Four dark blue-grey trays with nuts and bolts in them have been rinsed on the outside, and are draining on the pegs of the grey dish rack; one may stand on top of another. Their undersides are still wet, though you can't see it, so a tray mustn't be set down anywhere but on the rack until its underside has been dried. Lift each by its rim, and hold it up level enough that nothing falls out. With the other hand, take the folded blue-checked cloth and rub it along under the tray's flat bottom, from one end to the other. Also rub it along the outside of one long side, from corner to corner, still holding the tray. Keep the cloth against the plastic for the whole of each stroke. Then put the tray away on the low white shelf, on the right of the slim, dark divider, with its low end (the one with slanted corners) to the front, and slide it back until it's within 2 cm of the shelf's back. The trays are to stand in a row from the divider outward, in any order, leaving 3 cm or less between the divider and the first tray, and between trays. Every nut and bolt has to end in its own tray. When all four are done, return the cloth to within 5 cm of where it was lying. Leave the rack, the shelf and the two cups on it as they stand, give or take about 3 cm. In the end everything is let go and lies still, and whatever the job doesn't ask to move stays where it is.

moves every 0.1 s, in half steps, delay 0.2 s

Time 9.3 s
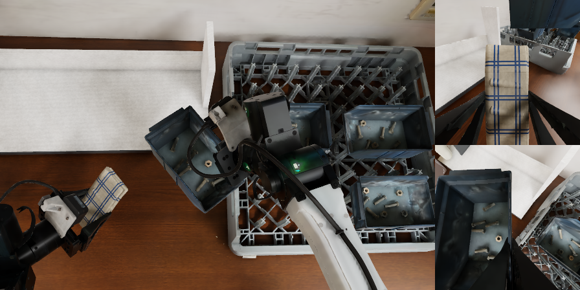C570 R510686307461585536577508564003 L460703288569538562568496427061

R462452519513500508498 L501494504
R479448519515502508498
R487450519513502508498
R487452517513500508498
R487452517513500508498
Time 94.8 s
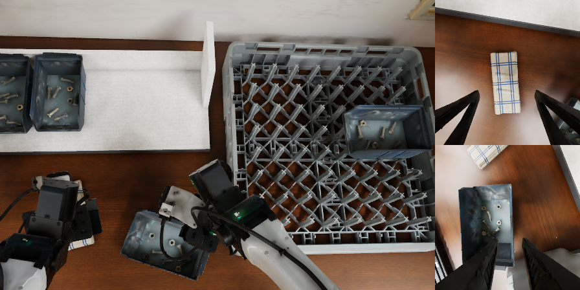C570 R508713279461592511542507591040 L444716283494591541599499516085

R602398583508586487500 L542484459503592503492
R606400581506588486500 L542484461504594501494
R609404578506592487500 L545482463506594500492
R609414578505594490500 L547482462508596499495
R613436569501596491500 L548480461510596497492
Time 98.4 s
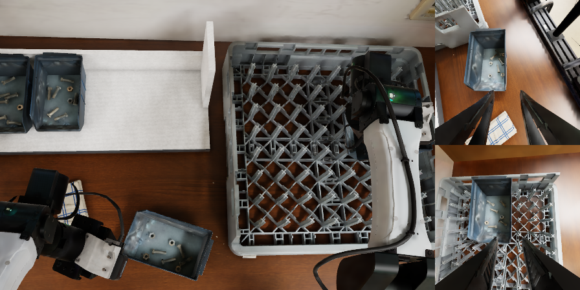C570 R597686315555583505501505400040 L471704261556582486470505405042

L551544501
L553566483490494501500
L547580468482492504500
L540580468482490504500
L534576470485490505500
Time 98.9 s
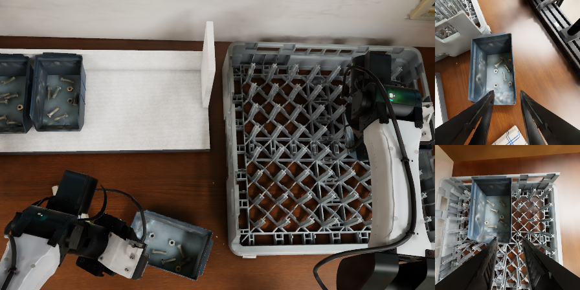C570 R597686315555583505501505400040 L482711263556582489466511407042

L522562472485490505500
L512552473485492507500
L502536480489492506500
L494526483491494505500
L489520487493494504500
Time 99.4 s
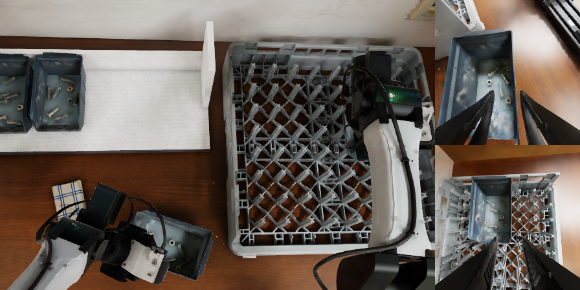C570 R597686315555583505501505400040 L489720261557581487468508406042

L489518487493496504500
L489520487493496504500
L489518487493496504500
L491514490495496504460
L495508497499496503460
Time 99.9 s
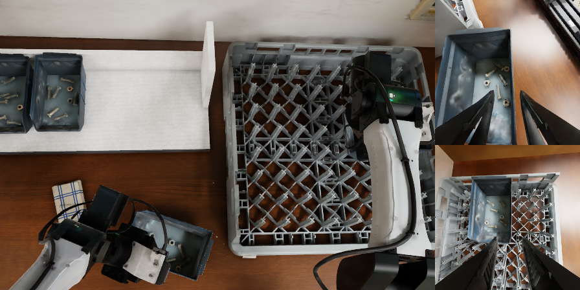C570 R597686315555583505501505400040 L488722259556581486469505405042

L496504501501498502484
L496504499
L495504497
L497504497
L497504497
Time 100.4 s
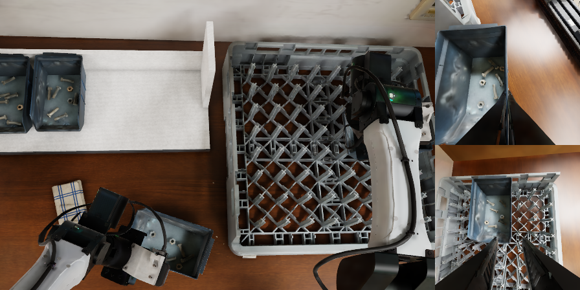C570 R597686315555583505501505400040 L488722259556581486469505405002

L497504497
L496494499
L496484499
L499460503
L499436504501498502498
L503416535506486500498
L509402567514474498498
L510400604519454494498
L504408625517436494498
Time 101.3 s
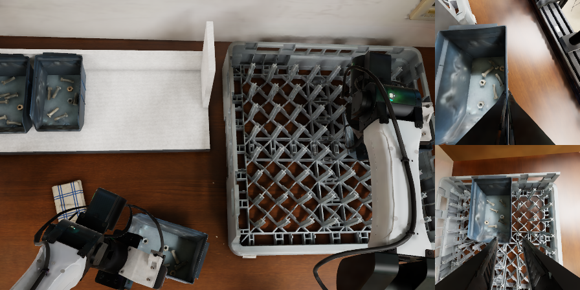C570 R597686315555583505501505400040 L486715260552585487477499403002

L497424635513422496498
L494430645512414498498
L490440638510410497498
L487450635505408496498
L482464621503406497498
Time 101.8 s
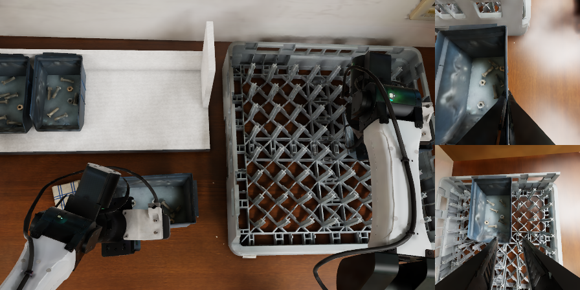C570 R597686315555583505501505400040 L484707283548586519527506404002

L479468616505406496498
L478470608507404496498
L478472602508404493498
L482476594510406493498
L481478590513406494498
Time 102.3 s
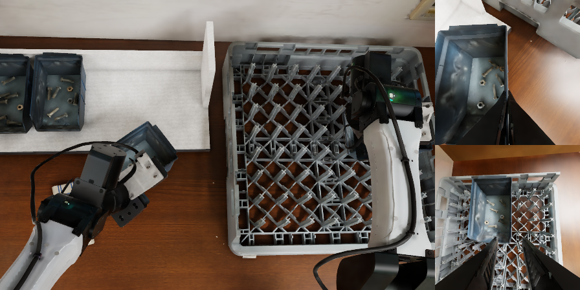C570 R597686315555583505501505400040 L479708299530587539573506432002

L479480591515406495498
L477480591519404494498
L478488589520416496498
L481496586522426495498
L488496575520448498498
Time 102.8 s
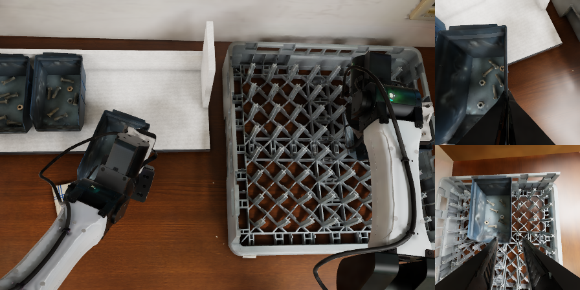C570 R597686315555583505501505400040 L474714310503587549598507482002

L495492563518466498498
L499486542515482500498
L502482531511492501498
L502480525509496501498
L503480522507498502498
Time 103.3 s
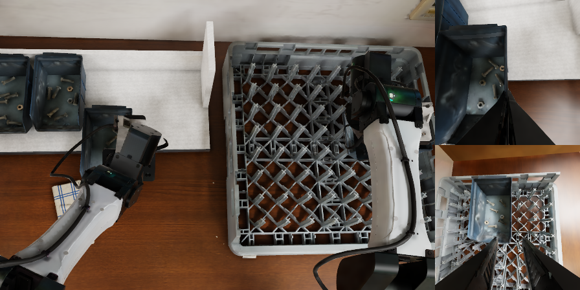C570 R597686315555583505501505400040 L472717317492584553600506505002

L505480522507500502498
L505480523507500502498
L504480520507500502498
L505480515506500500498
L503484510
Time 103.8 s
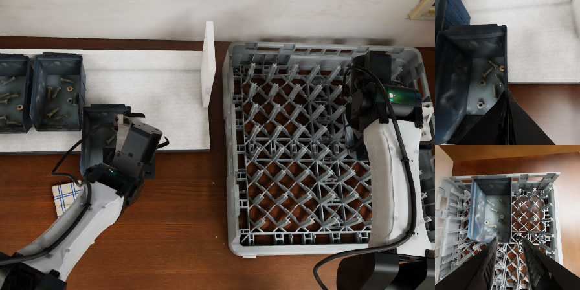C570 R597686315555583505501505400040 L472717319491584554600506506002

L504488505
L503492503
L503492503
L503494501
L502496499
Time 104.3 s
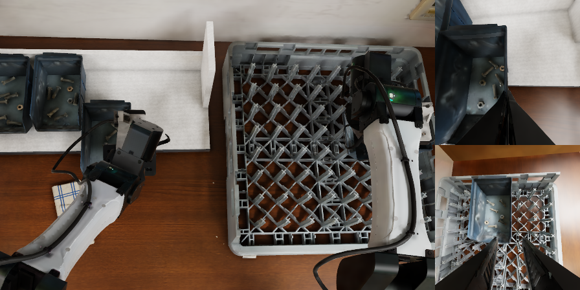C570 R597686315555583505501505400040 L473716320491583555600506507002

L502496499
L502496499
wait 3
L499500517
L496502535
L492508572500502500498
L488526594
L477538598492502502498
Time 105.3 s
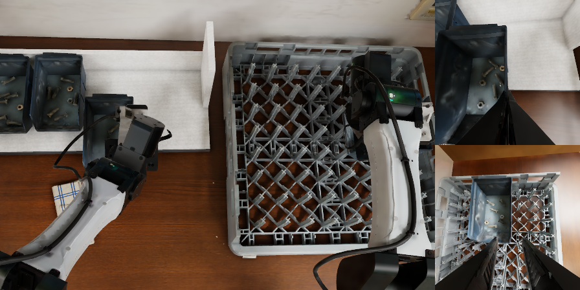C570 R597686315555583505501505400040 L475712326493581559600505506002

L477540591492502502498
L481534580494504500498
L485530572495504497498
L487528550493504498498
L487528538493502498498
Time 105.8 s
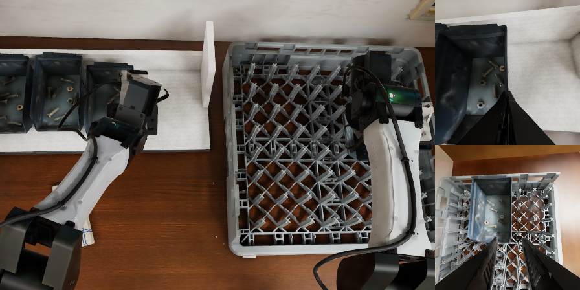C570 R597686315555583505501505400040 L472715345491581558600507506002

L489528518493502498498
L490528509493502498498
L490528501493500498498
L490528501493500498498
L489528499493500498498
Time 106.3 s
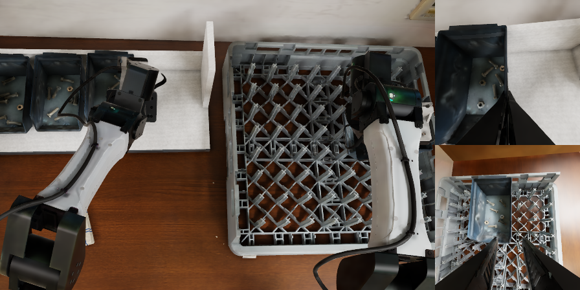C570 R597686315555583505501505400040 L472715350492581558600507504002

L490528501493500498498
L491524499
L496516499
L500506500
L500506500
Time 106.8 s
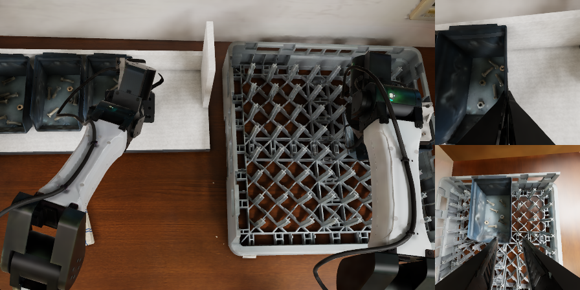C570 R597686315555583505501505400040 L471718350492582556600506505002

L499506498
L499504498
L499504498
L499504498
L499504498
L499504498
L499504498
L499504498
L499504498500500500540
L499504498500500500540
L499504498500500500522
L501504497
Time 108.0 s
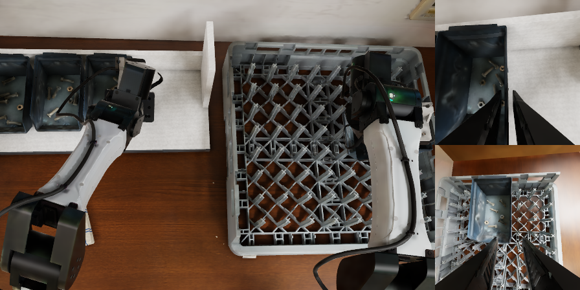C570 R597686315555583505501505400040 L470718351493582556600506504041

L501504497
L501504497
R510514499 L501486485
R518528496 L500468475
R534558489 L502436460
R548574480 L506394454
R550570480 L508368460511498496500
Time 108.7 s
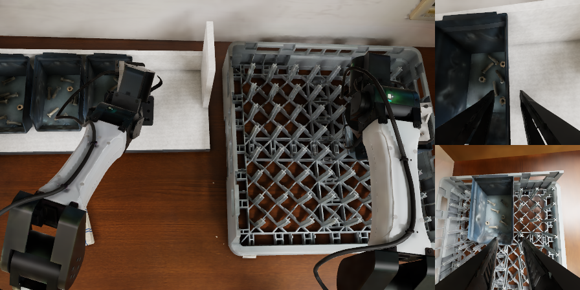C570 R599691317555583506501506400040 L469721347491585552600508504041

R545558483 L510370467513498496500
R532538490 L505414458507496496500
R524530488497494503500 L498456448501494497500
R514516491 L481484416492490496512
R507510489 L469490390490486495512
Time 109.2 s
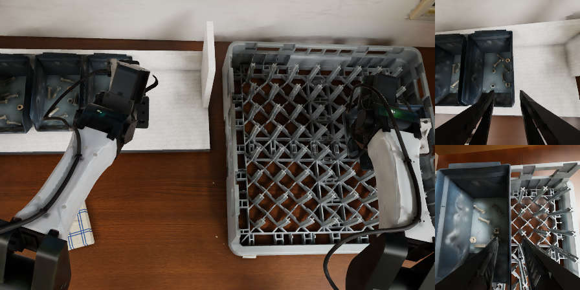C570 R608704316555583504500505400040 L468707340492584553600506505041

R503506491 L460486374491484492514
R503506491 L456482371493482490509
R503504491 L454488370496482489514
R503504491 L448496372498480488510
R502500493 L449502374500478487513
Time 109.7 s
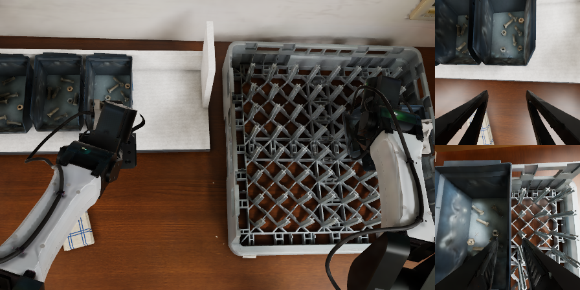C570 R608705315554584504502504400040 L459712310489591540599506512068

R501496496 L449506376501478489509
R499492498 L453508379503478491513
R500490500 L453512381505478490509
R500488500504500499460 L462508407506482492508
R500488500504500499460 L472504431506484494500
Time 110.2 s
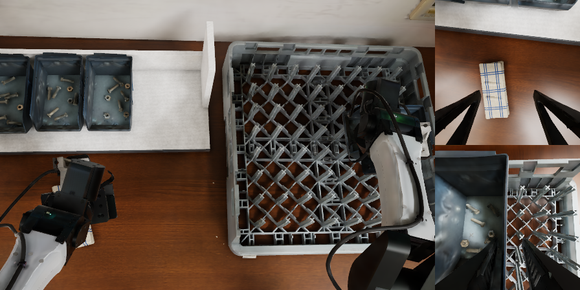C570 R608707314554584503502502400040 L448716286489593536597503523088

R500490500504500499484 L487498466507490496500
L495494485507494496500
R502496499 L499490498507496496500
R502496499 L499490498505496496500
R502496499 L499490498506496498500
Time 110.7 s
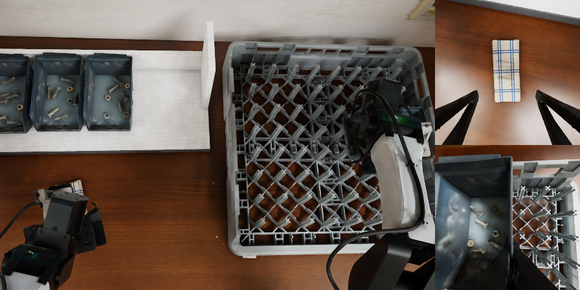C570 R608706314554584505503504400003 L445718277488593536596501528091

R502496499 L499490498506496498500
R502496499 L500492500
R502496499 L500496500
R503496501
R503496501
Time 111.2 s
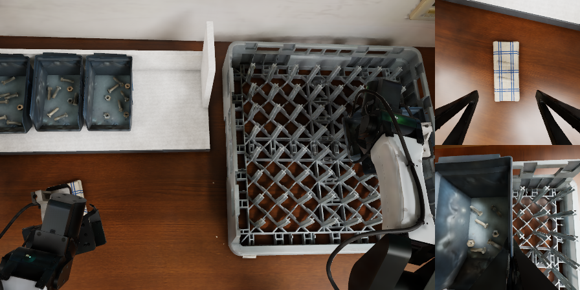C570 R608706314554584505503504400003 L445717277489592538596499530091

R503496501
R503496501
hold
R503488501 L495510510
R503480501 L490522520
R499456503 L483548531
R496434508502498499498 L478574535490500503500
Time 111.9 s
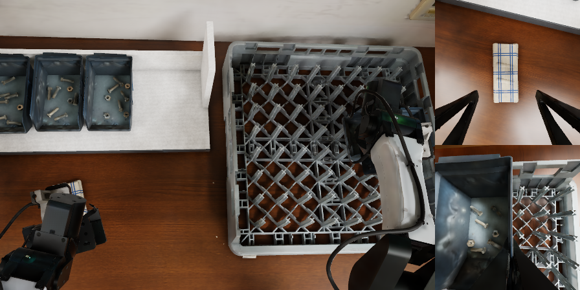C570 R608705313554584504503503400003 L444717279489590541595497531091

R476426512506486498498 L483582520488502502500
R455426517510472497498 L490578507490504501500
R421446511506454498498 L497558497492506501500
R389468506503438501498 L499546490490506501500
R372494501496428501498 L499530492492506501500
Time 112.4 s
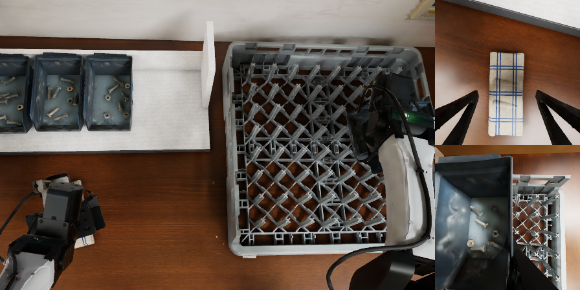C570 R605692313555583511511505401003 L441729286488590541595498532091

R369508498492424502498 L500522494494504500500
R367510499490424503498 L500516494494504500500
R367508497490422503498 L500514494493504498500
R365506499493422504498 L500514494493504498500
R365506497495422504498 L500514494494504500500
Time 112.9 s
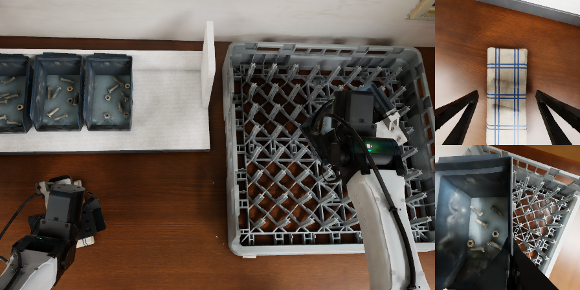C570 R581689312545582534554505416003 L441731285488591541595499532091

R362506496495422504498 L501512496494504500460
R362508494492420502498 L501506496496502499460
R360508495492420502498 L499502498497500499476
R360508495493420504498 L500500500500500500485
R357508492495420504498 L500500500500500500485
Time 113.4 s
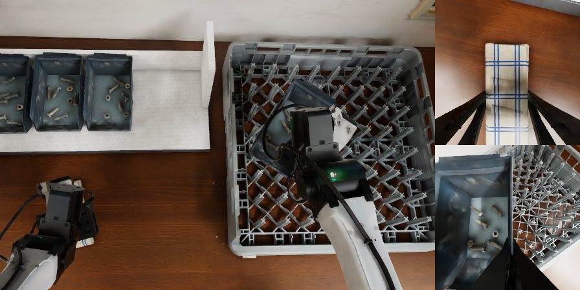C570 R558688310525583550586504450003 L441733285488592538595499530061

R356508490495420504498 L500500500500500500485
R355508486495418504498 L500490500
R355506486493418504498 L500478500
R353504488496418506498 L506454506507510502490
R348500492496418506498 L513434513516522503490
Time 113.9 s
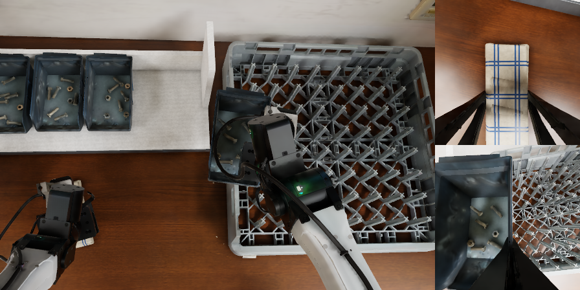C570 R534688308501583555600502495003 L441732284488592537595500530061

R350500496496420506498 L524426528532540502490
R353506495494422506498 L531428532541556504490
R378510493492436507498 L537446524541568504490
R401512492492448507498 L538456515539574504490
R429512494492464507498 L544458513540576500490
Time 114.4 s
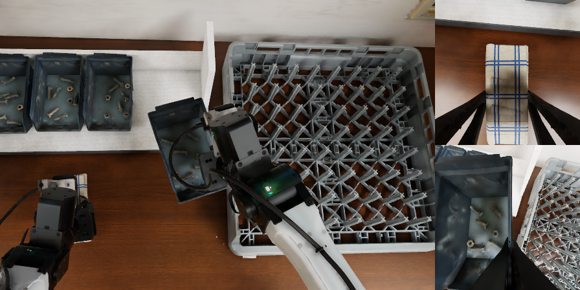C570 R513685307478583551593502537003 L444722287498584554600498508061

R446512494494476506498 L550454513541580495490
R456514495494482506498 L555452514542582488490
R459514496492486507498 L559450513543584484490
R459514496492488507498 L566450508542586480490
R459514496492488507498 L570456503539588477490
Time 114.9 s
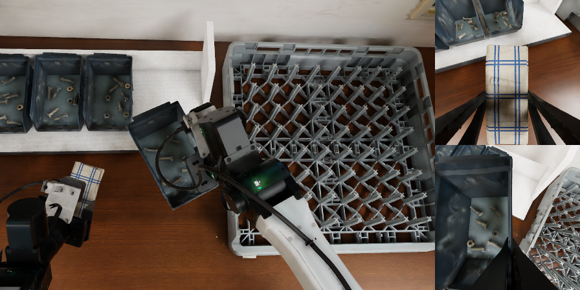C570 R509685307473583548588501547003 L448715292528567569593498464061

R467512496494490506498 L569450505539586473490
R478506497496494506498 L566432515542584468490
R489500499 L555428516541570470490
R494498502 L545434511536558474490
L534452500524540482490
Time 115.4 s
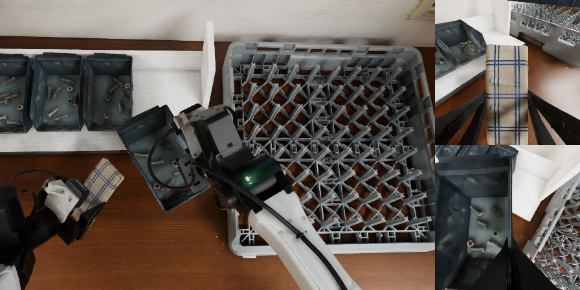C570 R504687306468584543586506551003 L457711294570546555564493424061

L523462501518524490490
L513468502515514493490
L510474505511508496490
L506476506510506497490
L507478508510506497490
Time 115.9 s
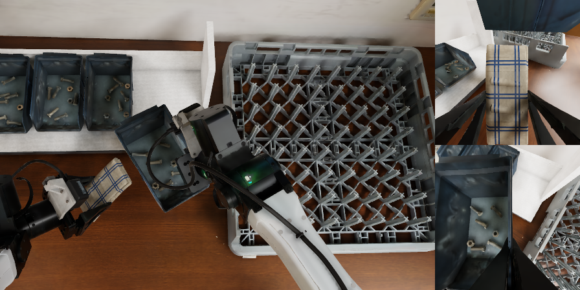C570 R504687306468584543586506551003 L460708293578540549555494417061

L504480507508504498490
L504486505506502498490
L503492503
L503494501
hold
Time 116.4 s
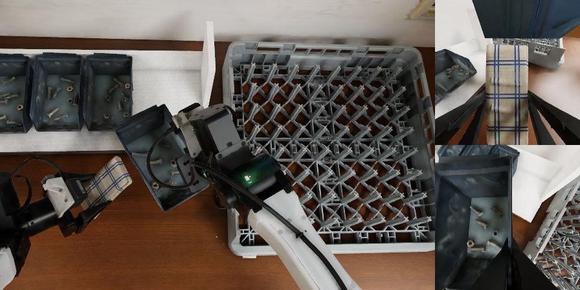C570 R504687306468584544586506551003 L460706294579537548553497415061

hold
hold
hold
hold
hold
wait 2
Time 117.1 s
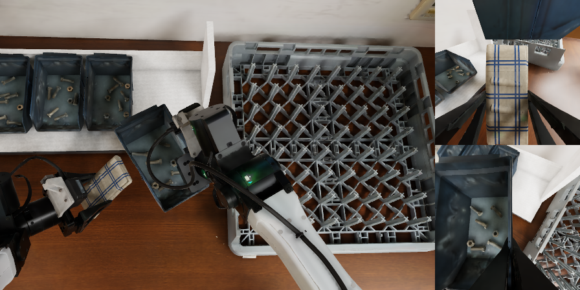C570 R504687306468584544586506551003 L460706294579537549553497416061

hold
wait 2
L510506524
L520510550
L533522578
L541538590487498500490
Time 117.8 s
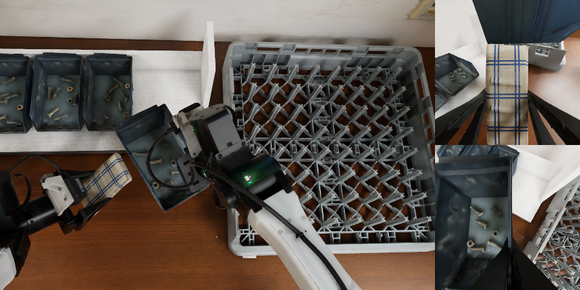C570 R504687306468584544586506551003 L462703299580534550552502415061

L545534586485496500490
L547524580487494500490
R496502495 L533498557492494501490
R495504491496494501498 L523474539494496500490
R494506489496494501498 L511460522
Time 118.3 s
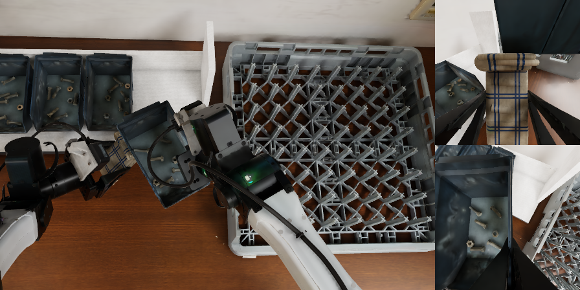C570 R505686308470583547587504549003 L470706314579537549553498415061

R496508487494494500498 L509450514
R502510493 L504456507
R507510496 L505458509508502498490
R508510498 L517460494510502497490
R506510498 L527462479510502497490
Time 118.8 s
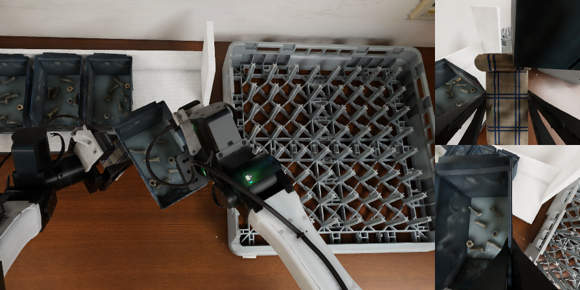C570 R503686307466583545586508551003 L470705315578540548555494417061

R506508498 L538464456508504498490
R506508498 L553466435507508496490
R504508501 L564462425508512493490
R508506506 L563462423508512491490
R511506509503506497498 L561464422508512491490
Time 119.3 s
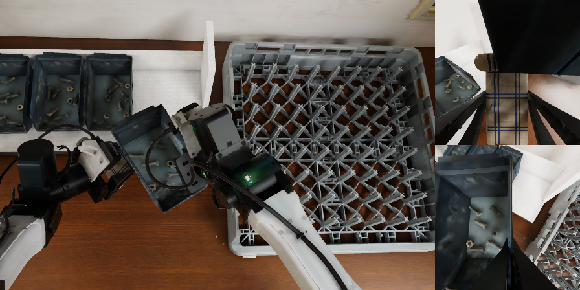C570 R502686305465584542584509553003 L474705308575542551558497419061

R511506509503506495498 L561464422508512491490
R513508508503506495498 L559466422508510491490
R511506509501506497498 L558466425507510489490
R511506507 L558466425507510489490
R506506504 L556466427508510491490
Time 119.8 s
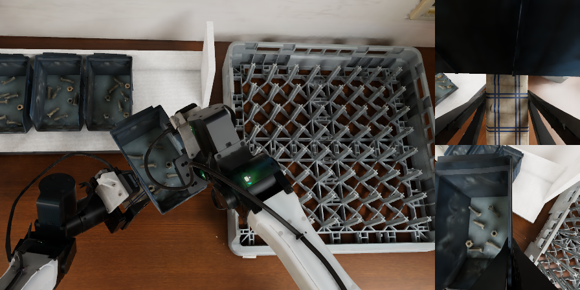C570 R502686305466584543584508553003 L483705293575543551558497418061

R503504503 L552466433510510491490
R503504503 L549464442510510491490
R503502501 L524482457512508492490
L502500468512508492490
L463496449513510494490
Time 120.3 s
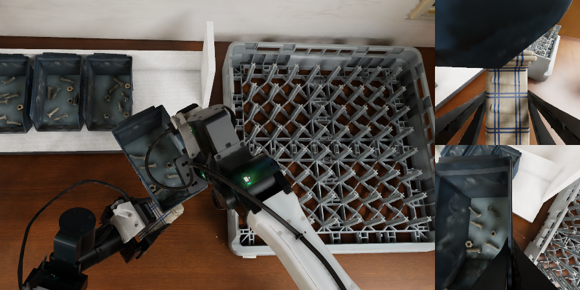C570 R503687306467584543585507552003 L490706281575543550557494418061

L432490425510512497490
R491492499 L429452422510512497490
R487478498501494510498 L443434428506512500490
R487472498503496510498 L486420463510512499490
R487472498503496510498 L519414500515512500490
